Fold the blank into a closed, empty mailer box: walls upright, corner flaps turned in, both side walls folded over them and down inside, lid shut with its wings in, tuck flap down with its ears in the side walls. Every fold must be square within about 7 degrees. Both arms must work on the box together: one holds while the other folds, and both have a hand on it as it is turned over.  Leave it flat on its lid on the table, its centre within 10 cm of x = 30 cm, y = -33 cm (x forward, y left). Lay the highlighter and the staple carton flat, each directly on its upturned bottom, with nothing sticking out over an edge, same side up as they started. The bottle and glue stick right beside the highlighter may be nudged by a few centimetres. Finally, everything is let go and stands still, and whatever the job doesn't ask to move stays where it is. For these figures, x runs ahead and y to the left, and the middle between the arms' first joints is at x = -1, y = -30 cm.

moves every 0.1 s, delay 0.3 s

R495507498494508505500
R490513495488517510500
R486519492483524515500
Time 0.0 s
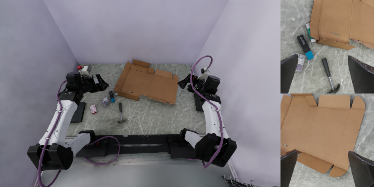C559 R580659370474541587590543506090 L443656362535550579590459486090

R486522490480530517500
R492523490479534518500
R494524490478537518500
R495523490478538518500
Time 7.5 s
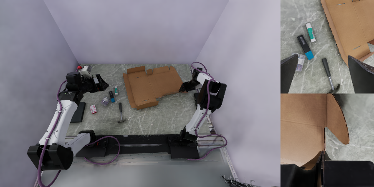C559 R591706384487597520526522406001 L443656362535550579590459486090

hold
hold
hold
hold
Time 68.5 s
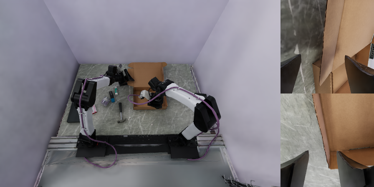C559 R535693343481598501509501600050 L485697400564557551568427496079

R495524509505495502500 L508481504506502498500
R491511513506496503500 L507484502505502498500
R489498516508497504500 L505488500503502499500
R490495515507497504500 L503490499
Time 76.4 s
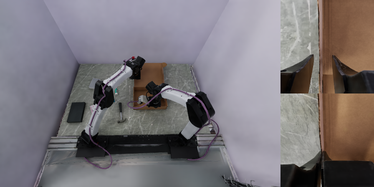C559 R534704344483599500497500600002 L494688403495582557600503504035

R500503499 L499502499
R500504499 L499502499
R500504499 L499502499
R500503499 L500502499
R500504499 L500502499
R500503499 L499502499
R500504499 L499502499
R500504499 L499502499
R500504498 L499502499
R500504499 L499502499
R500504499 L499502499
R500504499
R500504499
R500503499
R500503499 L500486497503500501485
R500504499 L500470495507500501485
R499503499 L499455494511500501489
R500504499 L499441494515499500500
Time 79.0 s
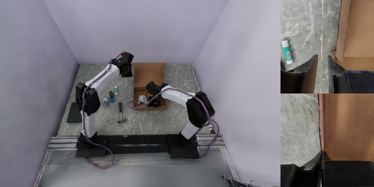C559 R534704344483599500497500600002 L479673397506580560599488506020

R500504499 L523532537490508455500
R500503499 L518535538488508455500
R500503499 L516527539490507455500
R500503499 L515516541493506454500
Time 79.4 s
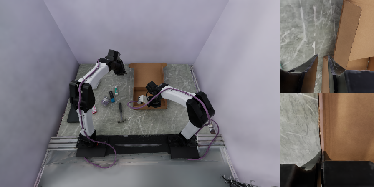C559 R534704344483599500497500600002 L475680407539576552586450508020

R500504499 L516511539494506454500
R500503499 L514511536494506454500
R500503499 L514519528496506465500
R500504499 L514526519499505476500
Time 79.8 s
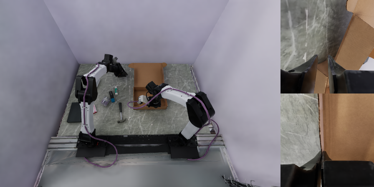C559 R534704344483599500497500600001 L476692416566562542562423516020

R500504499 L521521511502504486500
R500504499 L529512509504503491500
R500504499 L539504508505503493500
R500503499 L548503506504503494500
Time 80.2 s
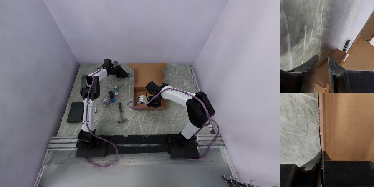C559 R534704344483599500497500600001 L478702422580547538542412521020

R500504499 L544492505503503494500
R500504499 L533480506503502493500
R500504499 L516462507505501491500
R500504498 L506448507506501489500
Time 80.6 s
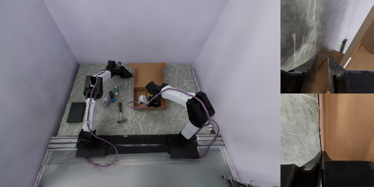C559 R534704344483599500497500600001 L491702422583542536538409518020

R500503499 L501435500507504488500
R500504499 L501419492509506486500
R500503499 L501410482511509486500
R500503499 L501410473510510486500
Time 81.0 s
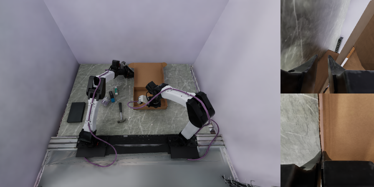C559 R534704344483599500497500600001 L496698422585539535534408519020

R500503499 L502418465509511488500
R500503499 L502429459507512490500
R500503499 L504442451506512495500
R500504499 L506451446506512498500
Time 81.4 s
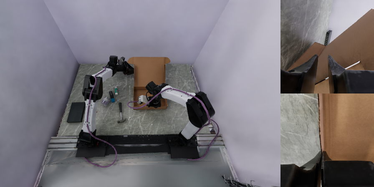C559 R534704344483599500497500600001 L496680417590530533527405514020

R500504499 L509460440506512503500
R500503499 L512468437508513506500
R500503499 L515478435511513511500
R500503499 L515488435513513516500
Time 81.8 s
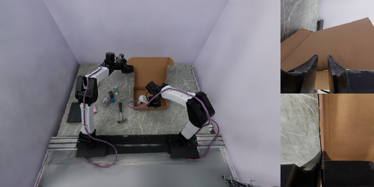C559 R534704344483599500497500600001 L495663403592527528525404508020

R500503498 L511494454510509513500
R500504498 L507499473507506508500
R499504498 L506499486503505503500
R499504498 L505499492502504500500
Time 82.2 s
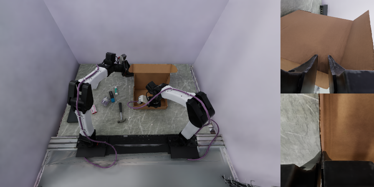C559 R534704344483599500497500600002 L499657387591534521536407497019

R500504498 L505497495502503500500
R499504498 L505496496502503499500
R499504498 L505496496502503499500
R500504498 L505495497
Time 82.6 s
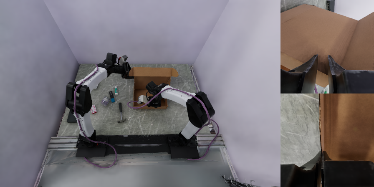C559 R534704344483599500497500600002 L499658383590539520541409493019

R500504498 L505495497
R500504498 L504495498
R500504498 L504495498
R500504498 L504495498
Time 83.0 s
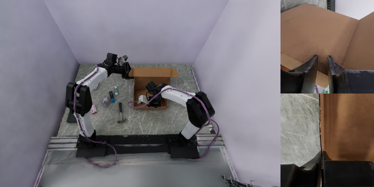C559 R534704344483599500497500600002 L499658383590539520541409492019

R499504498 L503495498
R499504498 L503495499
R500504498 L502495500
R500503498 L496496505
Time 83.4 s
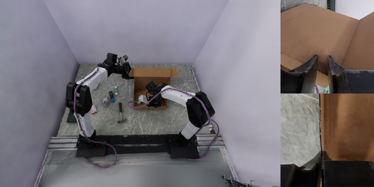C559 R534704344483599500497500600002 L499658382590539519541409491019

R500503498 L491500508499496500500
R500503498 L490502508499496500500
R500503498 L491503508499496501500
R500503498 L493503506
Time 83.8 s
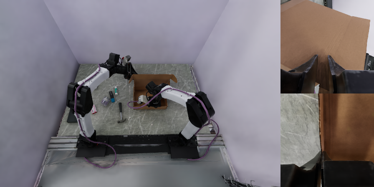C559 R534704344483599500497500600002 L503656380591537515539409489019

R500503498 L497503503
R500503498 L500503501
R500503498 L500503500
R500503498 L500503501
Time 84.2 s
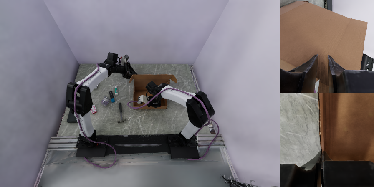C559 R534704344483599500497500600002 L501656381591537517539409491019

R500503498 L500503501
R500503498499500501539 L500503501
R500503498499500501539 L501503500
R500488495508501501532 L500502500
R503469491518502502500
R508458490523506505500
R512449495526511509500
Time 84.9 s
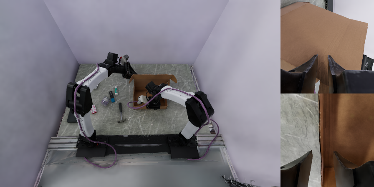C559 R533705344482598499495500600038 L501657382591538518540409491019

R526462499518522515500
R538479498509530518500
R546492496501535522500
R544493494498535526500
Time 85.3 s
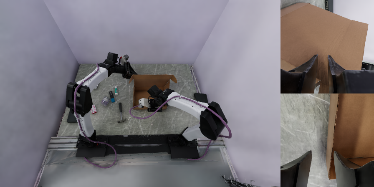C559 R533696339474595515494483598039 L501657382591538518540409491019

R538491492498533529500
R534491490498531531500
R531492490498530531500
R529494490497529531500
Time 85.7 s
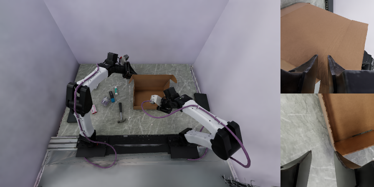C559 R551694337463588530533483593039 L501657382591538518540409491019

R525499492493526532500 L501509488505503503500
R522503494490523533500 L502517478509505506500
R518509497486519534500 L502524471514506509500
R515513501485515535500 L504523471519507510500
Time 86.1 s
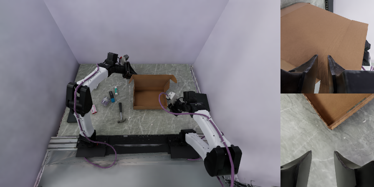C559 R565693336453576545566497575039 L501657382591538518540409491019

R512515504485514536500 L504524475523507510500
R513511509487515535500 L502528481524507511500
R508497512496510523500 L501533486524506511500
R504488512502505513500 L500536490524505512500
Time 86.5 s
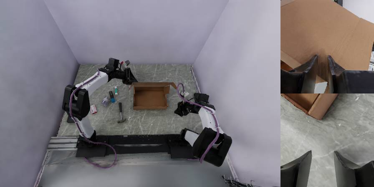C559 R572699336442569545577528557039 L501664372588544516547413484019

R499484508505501505500 L499538492523505512500
R499485506504500503500 L498537494522505511500
R499487505503500502500 L498536497520506509500
R500488505503501502500 L497536499519506507500
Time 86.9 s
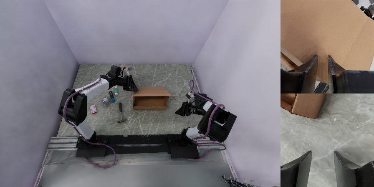C559 R575703337433559544574551544039 L501675363584551518554423467019

R499490503 L498536500517506505500
R498493500 L499537501515506503500
R498496499 L501525504512504502500
R499498499 L503515507510503501500
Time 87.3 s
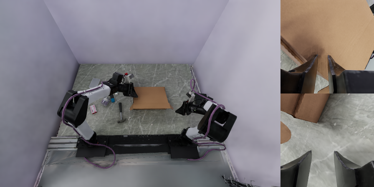C559 R575701339432557547573550546039 L499689358580557521559434454019

L501497508507502501500
L498485506505502501500
L484488491503501501500
L473490477503501500500
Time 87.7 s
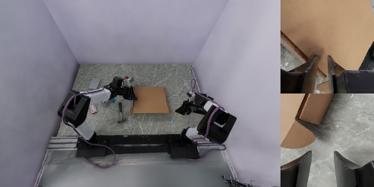C559 R575700339431556547573550547039 L498693358580556523559438448019

L463496465503501500500
L457506457
L463517460
L470524464499504500500
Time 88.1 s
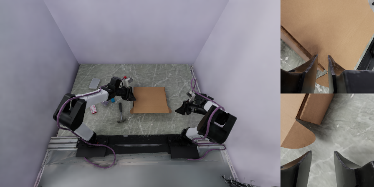C559 R575700339431556547573551546039 L494690354579556525559440446019

L478532471499504500500
L484536477500504499500
L492524489503504498500
L498509499505503497500
